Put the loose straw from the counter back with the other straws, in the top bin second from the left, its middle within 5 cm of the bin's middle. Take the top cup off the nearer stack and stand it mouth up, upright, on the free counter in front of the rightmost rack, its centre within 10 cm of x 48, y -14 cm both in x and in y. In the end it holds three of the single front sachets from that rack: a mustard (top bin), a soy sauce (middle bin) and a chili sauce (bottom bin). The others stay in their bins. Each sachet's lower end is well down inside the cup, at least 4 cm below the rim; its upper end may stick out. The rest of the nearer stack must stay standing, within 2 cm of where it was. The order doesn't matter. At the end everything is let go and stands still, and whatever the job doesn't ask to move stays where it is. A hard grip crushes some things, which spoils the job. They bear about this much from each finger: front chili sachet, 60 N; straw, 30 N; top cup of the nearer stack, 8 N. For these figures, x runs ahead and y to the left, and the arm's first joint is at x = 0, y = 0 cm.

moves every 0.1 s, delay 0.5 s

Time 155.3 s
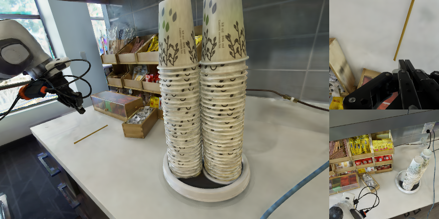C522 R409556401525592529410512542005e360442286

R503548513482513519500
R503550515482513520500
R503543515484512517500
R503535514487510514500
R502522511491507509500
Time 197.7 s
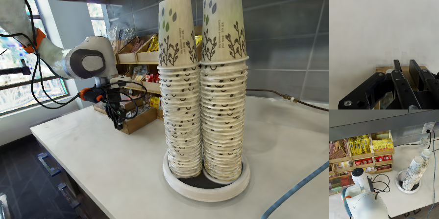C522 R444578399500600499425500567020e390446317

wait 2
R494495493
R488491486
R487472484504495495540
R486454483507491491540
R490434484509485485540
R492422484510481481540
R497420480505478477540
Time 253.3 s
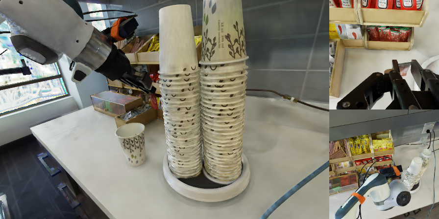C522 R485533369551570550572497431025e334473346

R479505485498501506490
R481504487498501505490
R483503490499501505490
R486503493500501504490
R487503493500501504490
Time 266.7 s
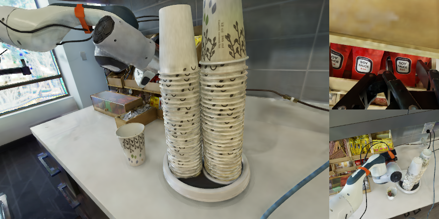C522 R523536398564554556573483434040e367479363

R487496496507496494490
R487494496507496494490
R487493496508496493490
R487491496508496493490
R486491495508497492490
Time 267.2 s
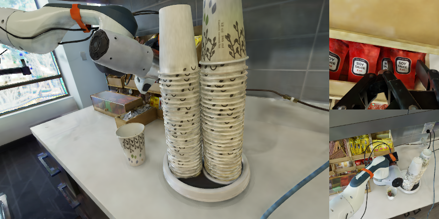C522 R524534396568543559571481432040e367479363

R486491495508497492490
R486491495508496492490e491495496
R486491496508496493490e493492494
R487492496508496493490
R486492496508496493490
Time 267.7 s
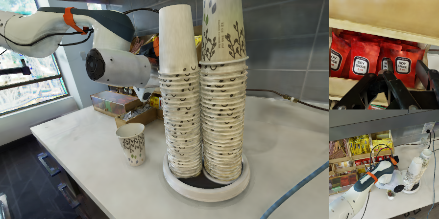C522 R523534395570531564571481432040e366480363

R486494496509496493490e500480487
R486494496509496493490e514452467
R486493496510496494490
R487489495512497494490
R489485493514497494490e549414417
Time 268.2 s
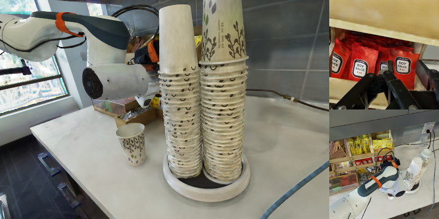C522 R521530394571516568570480432039e365480363

R489481492514497495490
R489477491514497495490
R485479491509498499490e522451433
R482486492504499503490e510459439
R480491492499499505490
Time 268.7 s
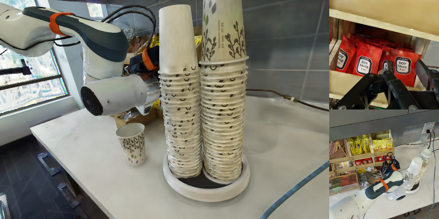C522 R519531393570508571570476433039e368472357

R480493492498499507490
R482498496498498506490
R484504499499497504490e500486474
R486509500499497503490e502490481
R488510499499497503490
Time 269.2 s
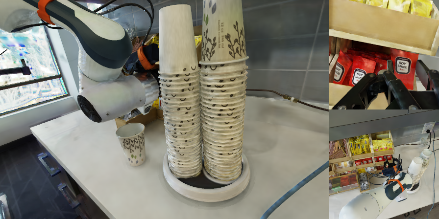C522 R518524390571499571569479431039e377455339

R489509499500497503490
R489508500500497503490
R490506500500498502490
R494504500
R497502500
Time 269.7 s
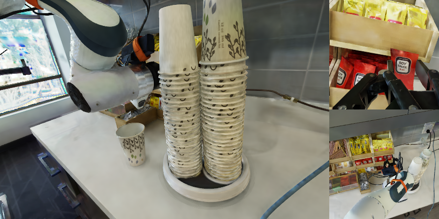C522 R516521389571502570569480430039e375450332

hold
hold
hold
hold
hold
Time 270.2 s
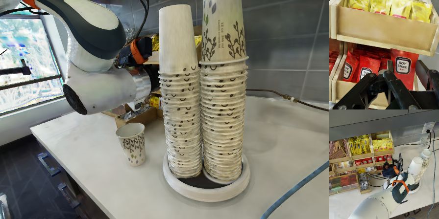C522 R513523388570504572571482432039e376449329

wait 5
R494501496497500504490
R487503492495501508490
R475507485492502515490
R466511480490502519490
R460512476488503522490
R458512474488504522490
R457511472488504522490
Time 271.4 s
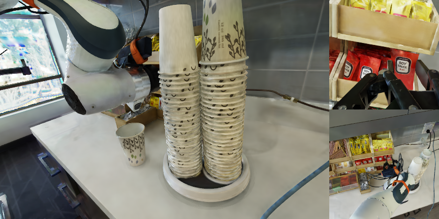C522 R513523387570507571571481432039e373448327

R456512471488505522490
R456514468489505521490
R457516467490505520490
R463515471493504517490
R463517470495504513490
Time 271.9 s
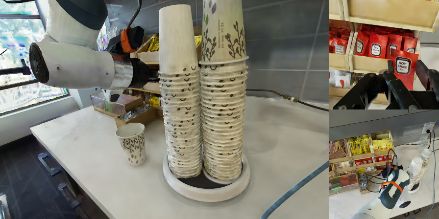C522 R500528380565536567574489433039e360448324

R464518468496503510490
R465518468497503509490
R470514475498502507490
R473512479500501505490
R476510482500501503490
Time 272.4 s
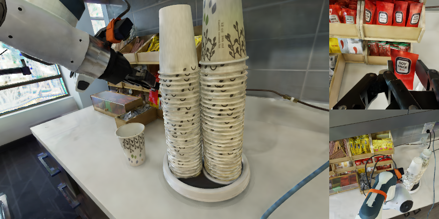C522 R488531371558557559573496432039e348449318

R478510484
R481510486
R483509488501500503490
R486507491502500503490
R487507492502500503490
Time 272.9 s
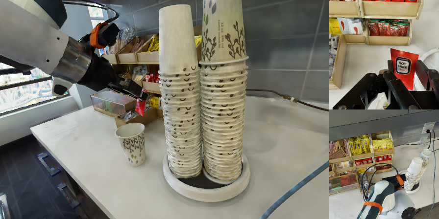C522 R478535362555564554572498430039e337452315

R488507492502500503490
R488507492
R488507493
R490506495
R491506497
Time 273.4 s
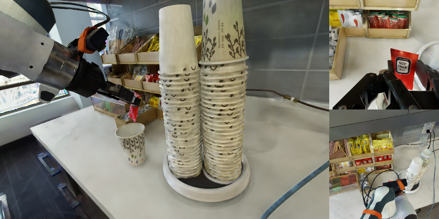C522 R475536358555564554571497430039e332455314

R493505498
R494505499
R494505499
R494505499
R495504499
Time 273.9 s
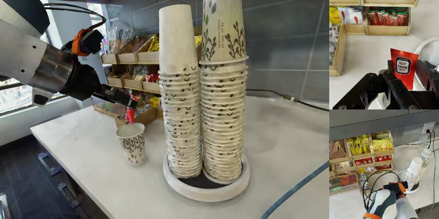C522 R472537356555564554571498430039e329456313

R497502499
hold
hold
hold
hold
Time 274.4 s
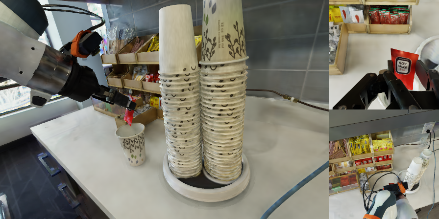C522 R471538356554564555571500430039e329457313

hold
R501509500
R501517500
R501528501
R502537501
R504539500
R507537498
R508530498
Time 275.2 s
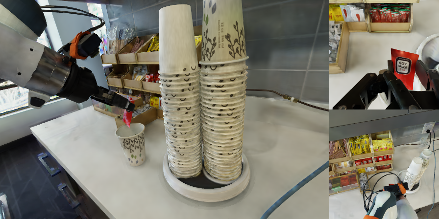C522 R470539355553564555571501430039e329456313

R508525499
R508520501e529488505
R508517502e527488504
R508512502
R509508501
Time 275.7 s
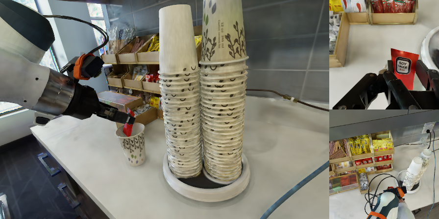C522 R469550356553564556572502430039e333454315

R510505501498501498514
R510503500498501498507
R509503500498501498507
R509503500498502498500
R507503500
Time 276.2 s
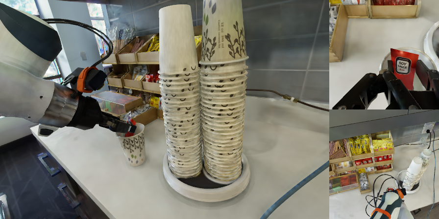C522 R469555355552564556572502431039e339452317

R505503500
R503502500
hold
hold
hold
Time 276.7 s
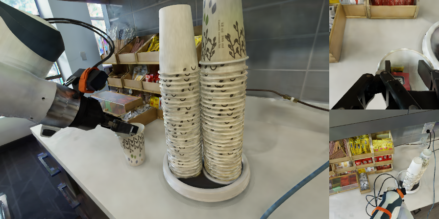C522 R470556355554564555572500430046e341451317

hold
hold
R499490500
R499482500
R498466500
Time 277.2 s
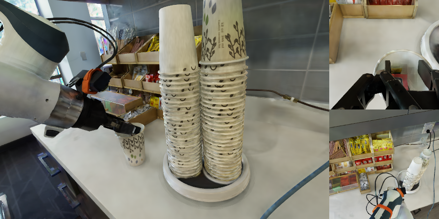C522 R471557356554564555571500430046e342451317

R496454499500500501500
R490450496497500504500
R485452492495500507500
R483462491494501507500
R482473491495501507500
R483487493498500506500
R485496494500500505500
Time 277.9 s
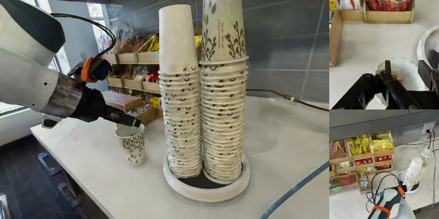C522 R473549355553565554572499430046e339452315

R487502495501500504500
R488503496501500504500
R489503497501500504500
R489502498501500504500
R491501499
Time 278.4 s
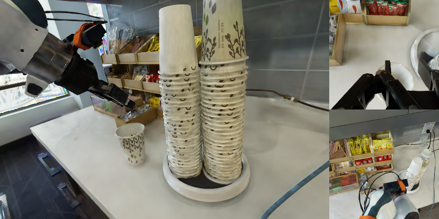C522 R471536353550572548571497430046e328457311

R493500500
R496500500
hold
hold
hold
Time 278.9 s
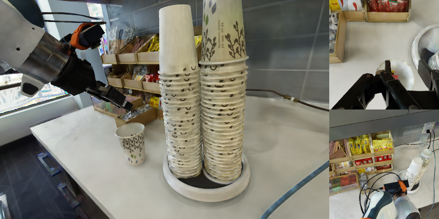C522 R469537352548573548571500430046e326458311

hold
hold
hold
hold
hold
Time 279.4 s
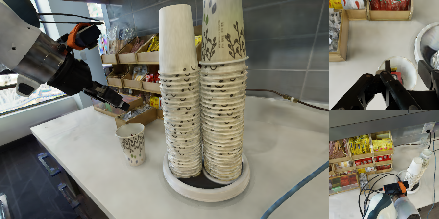C522 R467537352548573549571500430046e324459310

hold
hold
hold
hold
hold
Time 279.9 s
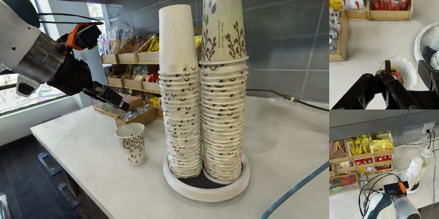C522 R467537352548573549571500430046e324459310

hold
hold
hold
hold
hold
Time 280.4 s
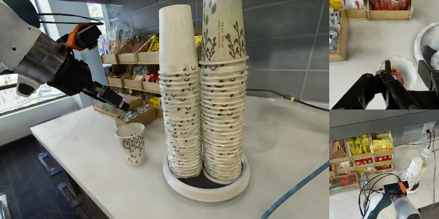C522 R467537352548573549571500430046e324459310

done
